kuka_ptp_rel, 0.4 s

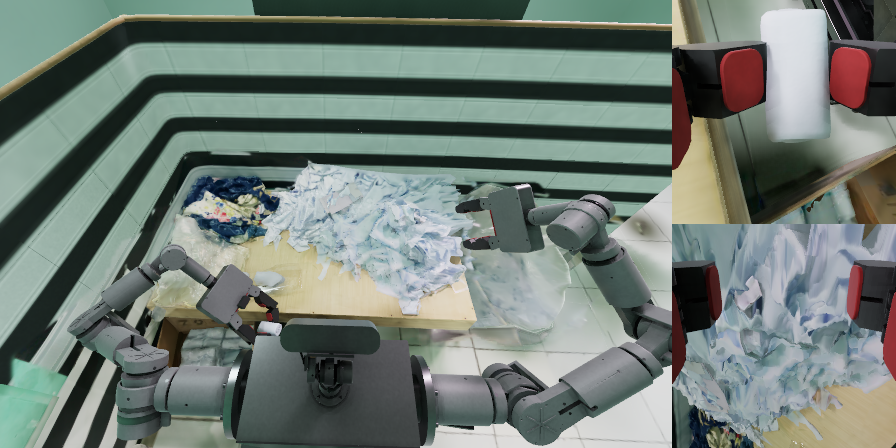R joints 41 33 5 -93 -79 -95 -65, 548 -456 664, 55 16 -82, -79 -21 -57, 106. L joints -123 -36 134 -111 -100 80 66, 276 233 356, -24 -62 -74, -94 35 1, 13. Camera -113 -12 1471, 63 1 -78, 3 -100 1

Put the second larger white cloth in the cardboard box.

L: PTP_REL {A1 8.83, A2 22.62, A3 9.16, A4 -2.33, A5 -11.42, A6 -16.15, A7 14.92}
L: GRIP(3.8)
